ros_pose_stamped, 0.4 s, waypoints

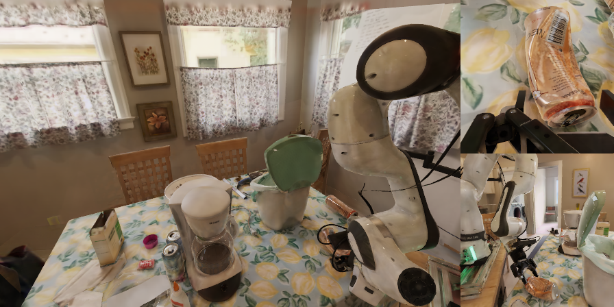R 285 -160 40, 42 -64 -64, -69 -68 24, 80. Camera 224 479 662, 64 -68 -36, -75 -66 -7
pose: {position: {x: 0.2846, y: -0.1602, z: 0.0400}, orientation: {x: 0.855, y: -0.301, z: 0.334, w: 0.260}}
gripper: {position: 0.0801}

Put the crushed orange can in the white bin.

pose: {position: {x: 0.2877, y: -0.1600, z: 0.0331}, orientation: {x: 0.853, y: -0.293, z: 0.344, w: 0.259}}
gripper: {position: 0.0798}
